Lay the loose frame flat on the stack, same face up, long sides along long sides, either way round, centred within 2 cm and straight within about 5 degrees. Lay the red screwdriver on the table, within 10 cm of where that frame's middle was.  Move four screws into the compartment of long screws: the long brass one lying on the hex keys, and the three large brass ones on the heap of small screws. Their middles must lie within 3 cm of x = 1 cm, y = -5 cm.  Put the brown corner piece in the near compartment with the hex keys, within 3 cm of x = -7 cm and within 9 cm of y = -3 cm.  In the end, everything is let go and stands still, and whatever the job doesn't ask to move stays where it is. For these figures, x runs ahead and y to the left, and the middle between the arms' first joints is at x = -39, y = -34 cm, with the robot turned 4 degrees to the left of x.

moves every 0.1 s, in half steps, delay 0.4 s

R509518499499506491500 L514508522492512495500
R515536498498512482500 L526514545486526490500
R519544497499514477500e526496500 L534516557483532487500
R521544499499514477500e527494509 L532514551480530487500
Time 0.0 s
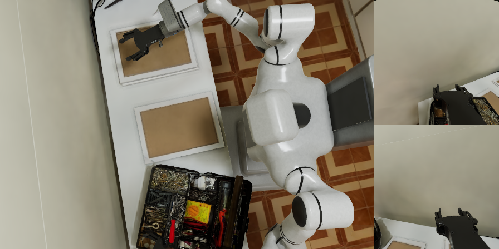C582 R445751347411526463462500592062e566742353 L465752190420558514515496599062e568738197

R522542505503512479500 L533516552481532486500
R521544503503512479500 L532514553483532487500
R521544496500512478460 L533514552481532488500
R520544494498514478460e507498503 L532514553481532488500
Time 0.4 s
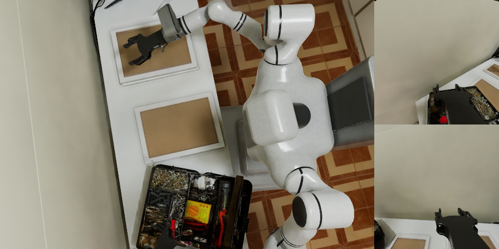C582 R448758346412537469470508595062e568742351 L470756199427565521531504595062e568736195

R519542493498514478460e503496512 L531514552483532487460
R521542503503512479469 L532514553483532487460
R520542502502512477480 L533514552481532488460
R518540491498512478495e485502502 L532514553481532488469
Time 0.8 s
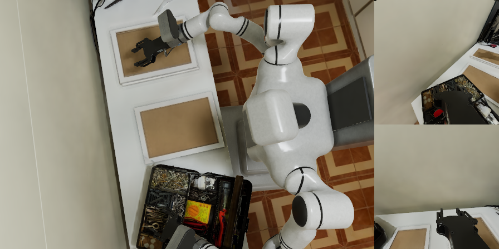C582 R453768346417551477481513597041e570743349 L477759211440575528553512584062e564734191

R518540491499512479500e486500511 L531514552481530488481
R519542500503510479500 L529514550481530488495
R521540499500512478500 L531512552481532488500e450470489
R521540492498512478500 L529512553484532489500e448464488
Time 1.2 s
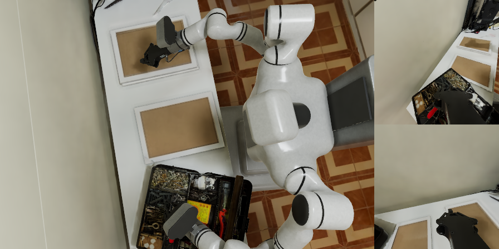C582 R457777346425564485494516599000e569743349 L485763222454584530572515568013e558731188

R522538490498512478500e473498522 L528512548482532490500
R521536492498512478500e473496532 L528512548481532488500
R524536504502510477500 L529512553483532487500
R525534498502512477500 L529512557484532489500e433460521
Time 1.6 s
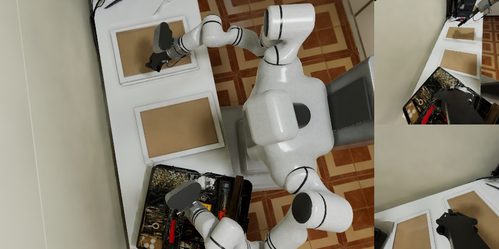C582 R461785345435575491505516598000e565743349 L492766233469591527586515549000e547727188

R527532490499512477500 L532514558483532487500e432454524
R529530489498512478500e468494525 L525512550482532490500
R535534492498512478500e478492533 L526512552482532490500
R542538499500510478500 L531514556483532487500e442466561
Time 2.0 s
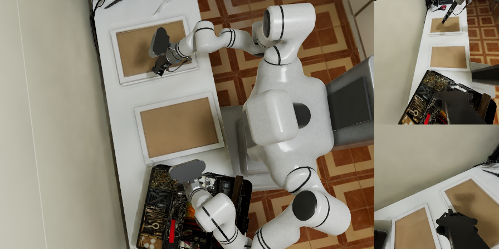C582 R466793344447585496518516597000e559743352 L498770243483596521596511526000e535722192

R552540493499510479500 L531518552484532486500e449462558
R559540484499510479500e504498507 L525520543484530489500
R541526490499508487500e502494522 L517514527488518493500
R539520499502506489500 L522528527495512496500
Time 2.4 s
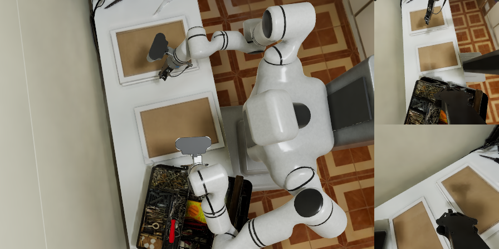C582 R473800342462592498530514594000e554743354 L505773253495599510600505503000e523715201

R548522498501508487500 L532546527495510496500e498508523
R546520490499506487500e504496517 L532544527497508495500e497504521
R542516492500508488500e500492526 L525546520
R544516498501506487500 L525558513
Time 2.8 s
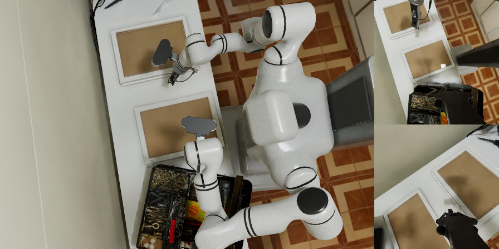C582 R483807340473596500537511592000e554742355 L510777261502600501599498486000e517711211

R548516493499506487500 L534566512
R532510494499504491500 L521540508
R532512491499506491500e497492525 L521540508
R541514490498508489500e496490531 L521556508
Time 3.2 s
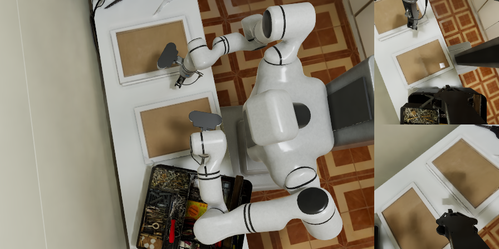C582 R492811338481598501543508590000e555742357 L515787265504600499598496482000e517713215

R544514498500504488500 L529562508e514518500
R529510501500504493500 L519540507e504506500
R526510496500504493500e494492520 L513532506
R526510496500504493500e489488528 L512532504
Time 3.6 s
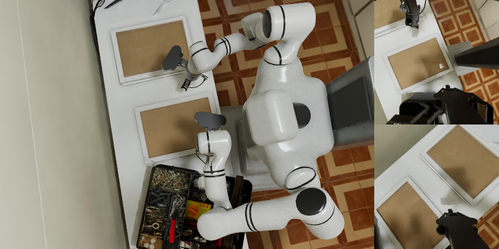C582 R500813336489599500548505588000e555741358 L519797266504600499598496482000e521719215

R520506502501500494500 L517532504
R514504500500502496500 L512526504
R515504498 L509520504e497496502
R515506498500502496500e491490520 L508516505e492492503
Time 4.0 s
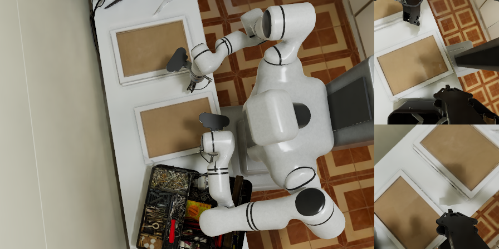C582 R506816335495600500551503586000e556740361 L523806267504600499598496482000e523721215

R512504497e486488523 L503514501
R505502504502500499500 L504514500
R507502500501502497500 L506514501
R510504496 L507514503
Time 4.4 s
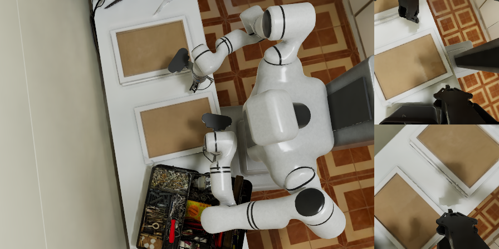C582 R510817334498600500552501585000e555740363 L526811268505600499598495482000e524723216

R506502498 L506508501e491490501
Re493494512 L503504501e489488502
Re492494510 L494500499
hold
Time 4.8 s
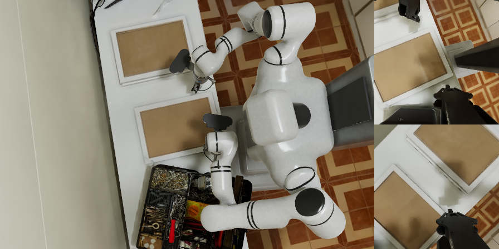C582 R511817334499600500553500585000e554738365 L527814268505600499598495482000e524723216

hold
hold
hold
hold
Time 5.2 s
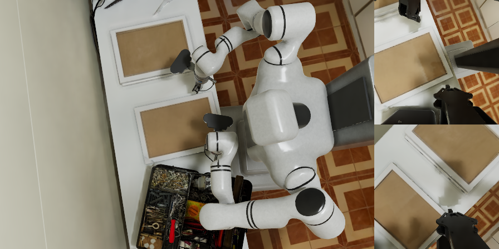C582 R512818334500600500553500585000e553738366 L527814268505600499598495482000e523722217

R500504500 L499506498
R500510500 L498510497
R503510501 L498508497
R503510501 L499510498501500502500
R503512498 L498514497
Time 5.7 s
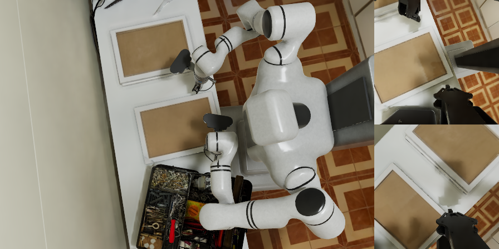C582 R512818334500600500553500585000e553738366 L527815268505600499598495482000e523722217

R503510501 L501510497
R504510500e494496509 L498508497499498503500e496494500
R503512501e492494510 L496512498e496494500
R501508502 L494508499
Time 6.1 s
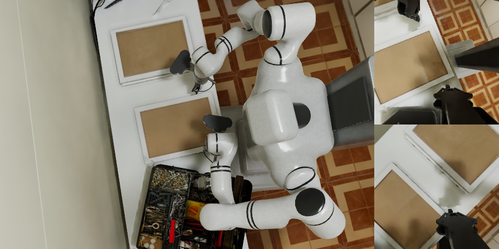C582 R511819334499600500553500585000e553738366 L527817268504600499598496482000e523722216

R501508502 L496508498
R502510499 L498512497
R503508501 L499510498
R502510499 L499510498501500502500
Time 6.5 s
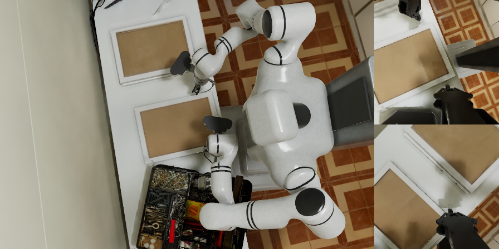C582 R512821334500600500553500585000e553737367 L526819267503600499598497483000e523722216

R503512501 L500512500
R503510501 L501508497
R503508501
R503506501
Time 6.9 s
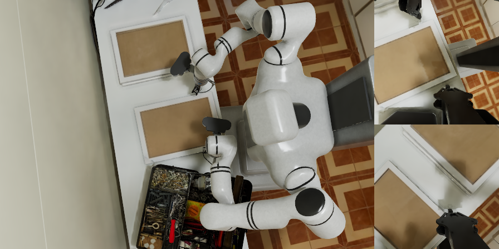C582 R512823334499600500553500585000e553737367 L525821266503600499598497482000e524722216

R504506500e494496506
R504508500e493496507
R501506502
R501506502
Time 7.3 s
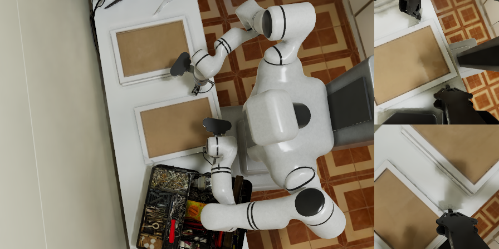C582 R511824334499600500553500585000e553737367 L525822266502600500598498482000e524723215

R500506500
R500506500
R502506499
R503506498
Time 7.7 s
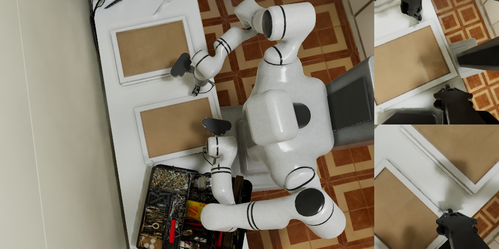C582 R512826334500600500553500585000e552737368 L525822266502600500598498482000e524723215

R502508499
R503508501
R500500500
hold
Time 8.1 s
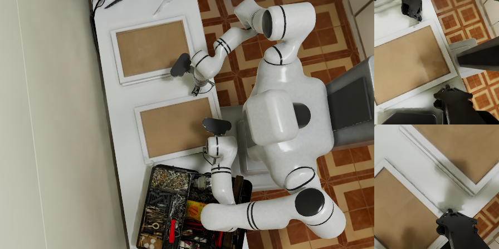C582 R512827334499600500553500585000e552737368 L525822266502600500598498482000e524723215

R500498500
hold
hold
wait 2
L501504497
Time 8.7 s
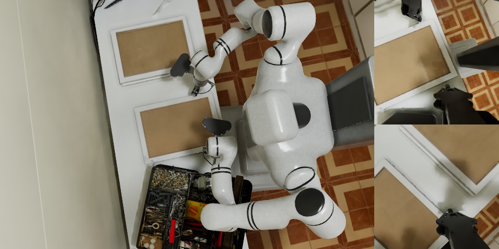C582 R511827334499600500553500585000e552737367 L525822266502600500598498482000e524723215

R502498499 L503510493
L503510493
R500496500 L501512494
L501514497
L501512497
L501508502
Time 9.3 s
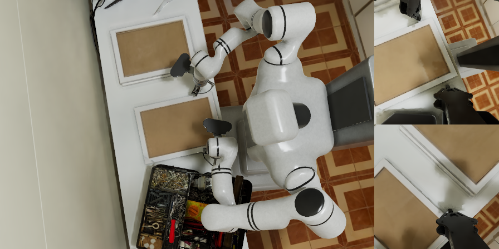C582 R512826334500600500553500585000e552737367 L526823266502600500598498482000e525723215

L501506502e513514499
L503506501e513514499
L503506501
L501506502
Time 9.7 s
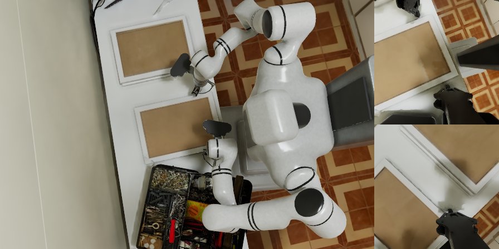C582 R512826334500600500553500585000e552737367 L526825265502600500598498482000e525724215

L501506502
L503506501
L500506500
L500506500
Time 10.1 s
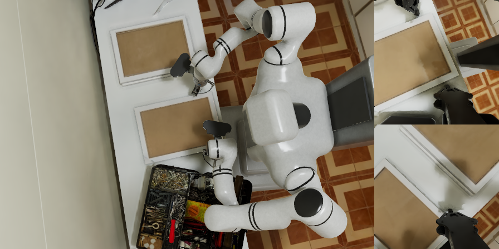C582 R512826334500600500553500585000e552737368 L526826265502600500598498482000e527726214

L500500500
hold
L500498500
L500496500
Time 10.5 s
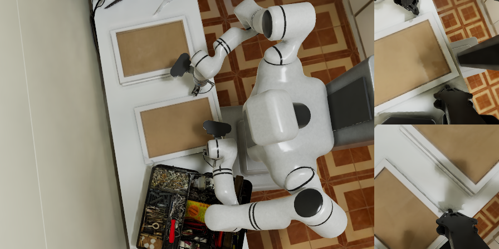C582 R512826334500600500553500585000e552737368 L526827265502600500598498482000e527726215

hold
hold
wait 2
R505500492 L498496508
R509500485 L496494517
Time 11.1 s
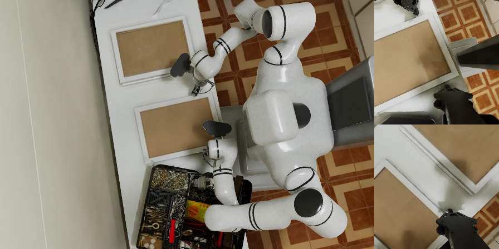C582 R512826334500600500553500585000e552737367 L526827265502600500598498482000e527726215

R512500474 L495496529
R510500467 L494498532
R516500492 L515500538500500496500
R523500509e513488525 L532498553501502490500
R528502522e521482534 L545496566505502485500
R527502521 L541496564505500485500
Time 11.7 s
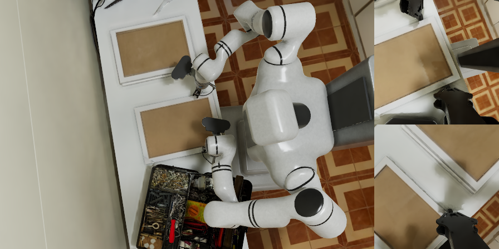C582 R513826332500600501554499584000e552738367 L525826267502600499598498483000e527726218

R526500512 L533498555502500489500
R522500505 L527498547505502492500e485480543
R516500495 L516498537505502497500
R514500491 L509498532505500497500
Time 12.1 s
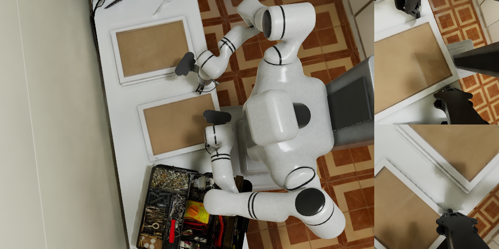C582 R516826337499600503553498585000e555736370 L531826273510599496598490483000e526726226

R514500491494500499500 L510498531
R514502491 L510498534505500497500
R512502490 L508498531e479466535
R512500490494500499500 L505498530503502498500
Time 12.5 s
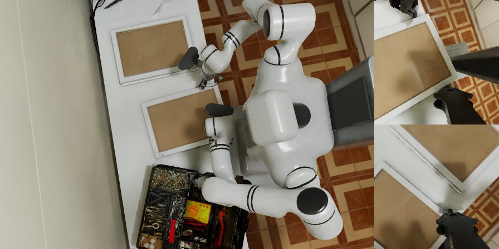C582 R519826341499600503553498585000e558734373 L535826278515599495597484483000e524723233

R512500490494500499500 L505498530
R512500490494500499500 L502500529504500500500
R510500486493500497500 L500500526
R508502483493500497500 L495498522
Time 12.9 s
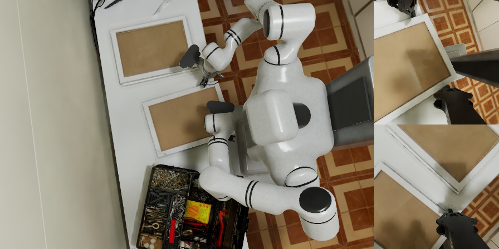C582 R520826343499600503554498584000e560733374 L538826281519598494597481483000e521718238

R507502481 L496500519
R508500479 L497500518
R508500479 L497500518
R508500479 L497500518
